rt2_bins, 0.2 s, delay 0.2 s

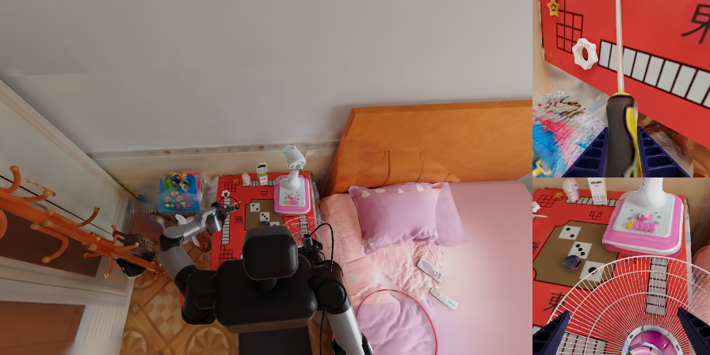R 249 -209 228, 81 14 -57, 16 -99 -3, 103. L 517 252 125, 55 0 -84, -82 -17 -54, 29. Camera -95 -12 1511, 51 -3 -86, -9 -100 -2

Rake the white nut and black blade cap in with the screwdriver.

0 128 128 128 128 128 128 0 140 144 135 144 127 147 255
